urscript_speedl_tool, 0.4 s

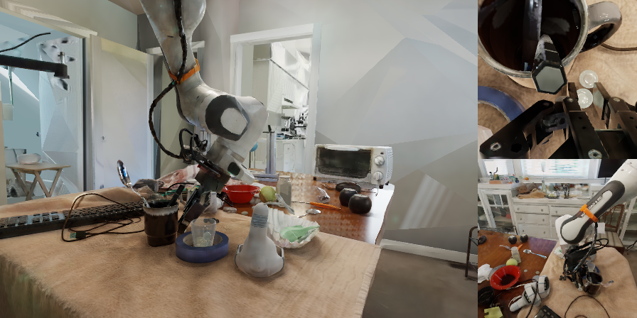R -131 224 619, -51 86 -10, -19 1 98, 19. Camera 244, 0 9 100, 100 -3 0

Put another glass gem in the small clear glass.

speedl(in_tool([0.000, -0.079, -0.123, 0.13, -0.24, -0.34]), a=5)
rq_move(255)
